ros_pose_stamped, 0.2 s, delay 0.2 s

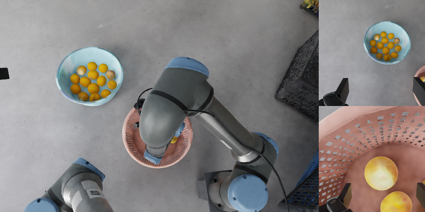R 377 -25 118, 8 8 -99, 36 -93 -5, 88. L 377 380 777, 48 0 -88, -1 -100 -1, 88. Camera 71 -5 1323, 31 -8 -95, -11 -99 5
right_pose: {position: {x: 0.3765, y: -0.0253, z: 0.1175}, orientation: {x: -0.982, y: -0.182, z: -0.046, w: 0.033}}
right_gripper: {position: 0.0876}
left_pose: {position: {x: 0.3775, y: 0.3805, z: 0.7775}, orientation: {x: -0.968, y: 0.006, z: -0.249, w: 0.001}}
left_gripper: {position: 0.0876}

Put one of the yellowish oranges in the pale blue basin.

right_pose: {position: {x: 0.3743, y: -0.0257, z: 0.0765}, orientation: {x: -0.982, y: -0.182, z: -0.045, w: 0.032}}
